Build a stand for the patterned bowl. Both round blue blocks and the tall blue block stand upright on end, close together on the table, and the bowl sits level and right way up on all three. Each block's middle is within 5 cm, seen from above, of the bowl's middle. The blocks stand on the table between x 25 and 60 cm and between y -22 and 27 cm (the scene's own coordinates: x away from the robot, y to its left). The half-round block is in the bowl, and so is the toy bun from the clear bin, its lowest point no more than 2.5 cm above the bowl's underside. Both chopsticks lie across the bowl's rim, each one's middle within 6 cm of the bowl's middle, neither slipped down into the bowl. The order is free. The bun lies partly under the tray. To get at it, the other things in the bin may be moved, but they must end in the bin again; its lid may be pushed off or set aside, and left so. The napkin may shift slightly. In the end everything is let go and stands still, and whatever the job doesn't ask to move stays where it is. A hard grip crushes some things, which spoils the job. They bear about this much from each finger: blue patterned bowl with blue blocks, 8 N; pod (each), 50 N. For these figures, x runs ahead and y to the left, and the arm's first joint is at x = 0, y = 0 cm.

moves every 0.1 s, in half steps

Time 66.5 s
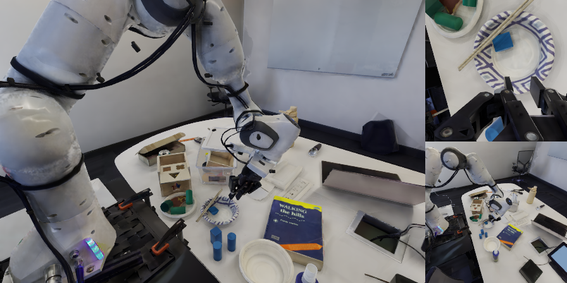C527 R519636401453588507584542533028e476486376

R537556531463510523500
R529544516469506516500
R525540509472504513500
R520534503472502511500
R518528503474502511500
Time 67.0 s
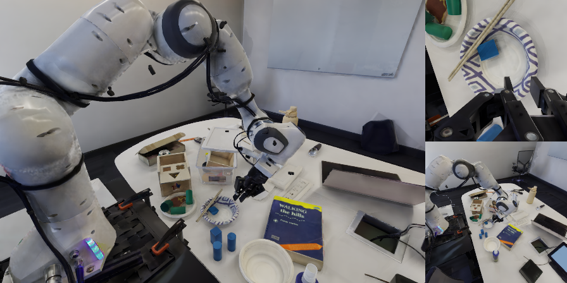C527 R524644407445584500581553524028e482501382

R518524503475502510500
R515520500477502508500
R513518497478502506500
R512516495478502506500
R510514494478502506500
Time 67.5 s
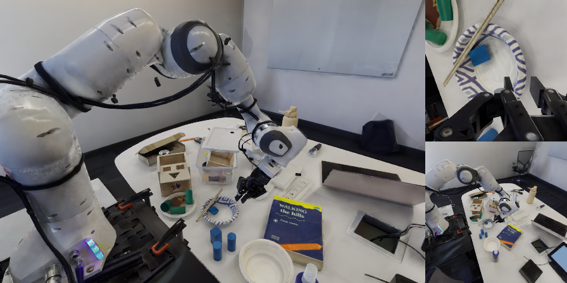C527 R526649411441581496579558519028e484510384

R510514494479502507500
R507510490480500505500
R506506487482500503500
R503500482484500504500
R501496482484500504500
